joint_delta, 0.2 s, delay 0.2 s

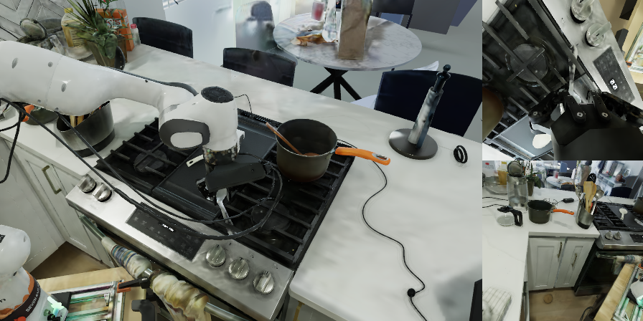R joints -12 18 -67 -114 22 120 -102, 558 155 103, 0 0 -100, -98 -21 1, 39. Camera 521 -475 820, 11 73 -67, 99 -14 0

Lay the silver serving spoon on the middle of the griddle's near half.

R485519521496520515486501
